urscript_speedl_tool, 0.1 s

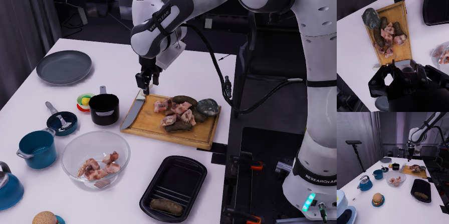R -63 796 1038, 2 100 2, -50 3 -86, 59. Camera 970, 0 66 75, 100 0 0

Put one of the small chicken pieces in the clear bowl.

speedl(in_tool([0.004, -0.012, -0.001, 0.00, 0.00, 0.00]), a=5)
rq_move(87)
